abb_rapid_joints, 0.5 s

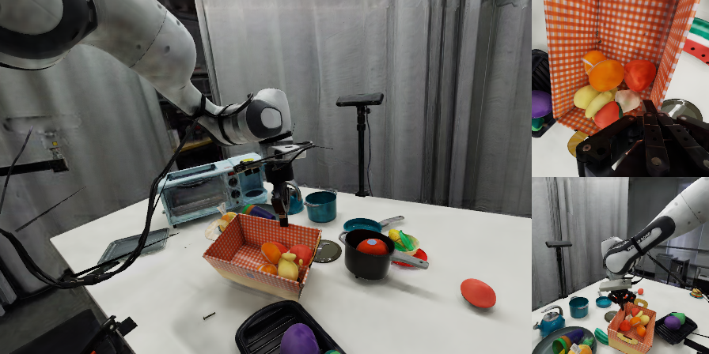R joints -12 33 9 -97 -13 119 67, 620 -72 136, -19 -11 -98, 87 45 -22, 0. Camera 174 -476 471, 67 67 -31, 66 -73 -15
MoveAbsJ [-11.9,32.9,9.0,-97.5,-13.5,119.0,66.9], vmax, fine, tool0;
g_MoveTo 0.0;

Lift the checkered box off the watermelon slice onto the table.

MoveAbsJ [-13.5,30.3,9.2,-99.4,-3.3,121.7,69.8], vmax, fine, tool0;
g_MoveTo 35.8;
